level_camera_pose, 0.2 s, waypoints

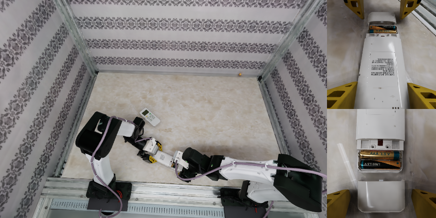R 90 854 204, -44 87 20, 41 -1 91, 71. L -36 860 264, 76 54 -37, -44 -1 -90, 53. Camera 872, -1 85 53, 100 1 0
R523713301456587520541499591071 L491715316576554463456499410053

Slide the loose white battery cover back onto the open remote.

R523714301456588520541500591072 L490716316575555464458499409038
